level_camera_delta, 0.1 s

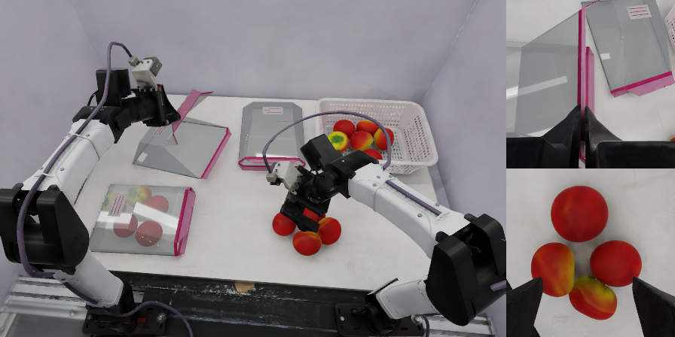R 118 724 365, -39 91 15, 36 0 93, 87. L -223 595 595, 47 50 73, 88 -32 -35, 3. Camera 838, -2 82 57, 100 3 0

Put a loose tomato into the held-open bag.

R490504499502500499501 L498501501501500501497
